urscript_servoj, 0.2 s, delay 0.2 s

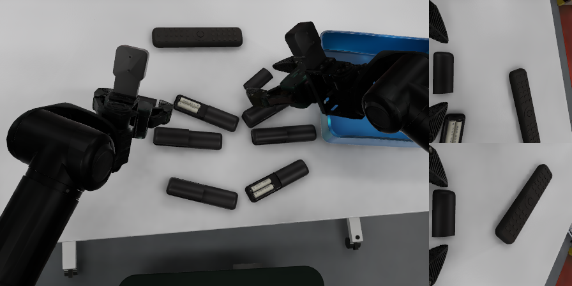R joints -54 -25 64 -73 -54 44 -2, 594 -32 7, 48 41 -78, 66 -76 1, 80. L joints -23 40 -26 -101 62 57 25, 540 225 29, 61 -15 -78, -24 -97 0, 83. Camera 161 220 872, 31 -16 -94, -6 -99 14
servoj([-0.9359, -0.4297, 1.1246, -1.2662, -0.9366, 0.7672, -0.0298]) # right
rq_move(39) # right
servoj([-0.4041, 0.7045, -0.4579, -1.7611, 1.0892, 0.9901, 0.4316]) # left
rq_move(30) # left

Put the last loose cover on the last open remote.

servoj([-0.9356, -0.4244, 1.1234, -1.2599, -0.9388, 0.7709, -0.0248]) # right
rq_move(94) # right
servoj([-0.4042, 0.7045, -0.4599, -1.7608, 1.0892, 0.9865, 0.4316]) # left
rq_move(29) # left
